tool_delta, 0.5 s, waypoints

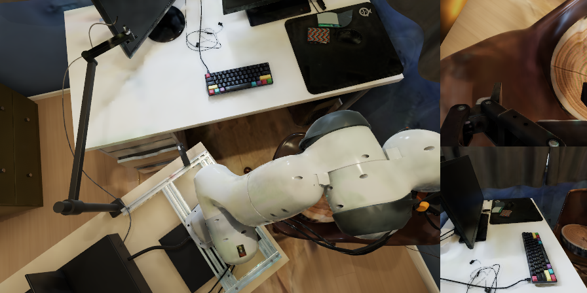R 614 914 12, -3 91 -41, -74 26 62, 87. Camera 1046, -3 97 24, 100 3 0

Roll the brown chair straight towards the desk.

R485427493484487489501
